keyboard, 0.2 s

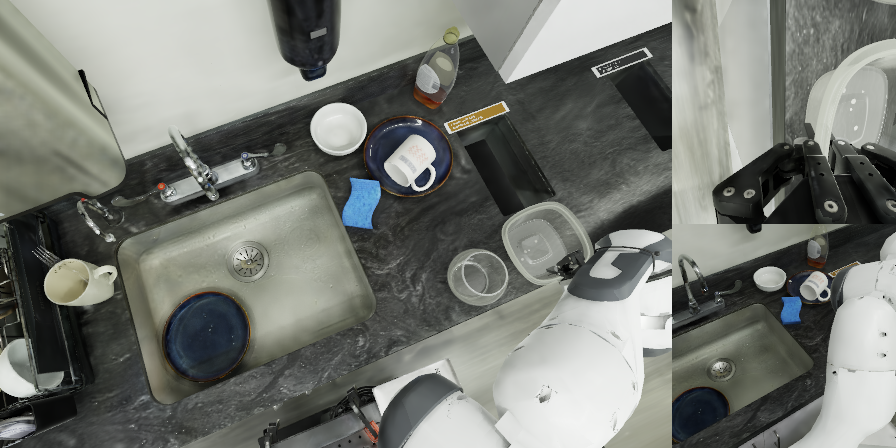R 487 852 137, -17 92 36, -34 -40 85, 10. Camera 884, 0 96 28, 100 0 0

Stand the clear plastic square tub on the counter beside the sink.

> x7
